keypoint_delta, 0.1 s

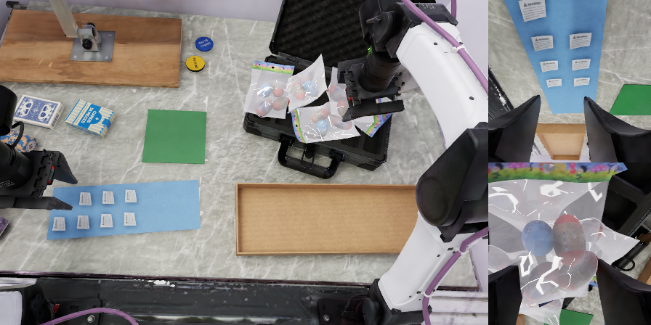R 273 578 408, 21 96 16, 14 14 -98, 69. L -272 604 195, 7 100 -1, 1 1 100, 47. Camera 707, 8 91 41, 100 -9 0

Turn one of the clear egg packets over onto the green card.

R512447495500497500499500514 L500500500500500495500500504
